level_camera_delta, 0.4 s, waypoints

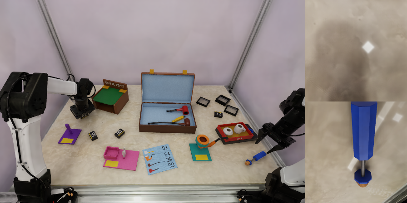R 466 541 351, -30 95 -11, 43 3 -90, 44. L -387 615 605, -28 92 27, 70 0 72, 56. Camera 638, 1 65 76, 100 -1 0

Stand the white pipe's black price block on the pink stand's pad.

R505505497497501497501 L500502498498499499501
